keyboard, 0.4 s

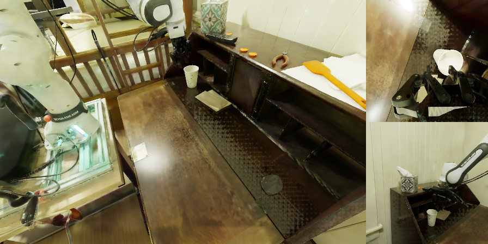R -27 361 786, 10 99 12, 66 -15 73, 49. Camera 526, -6 72 69, 100 8 0

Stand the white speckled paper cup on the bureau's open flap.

> d7 f20 w4 x1
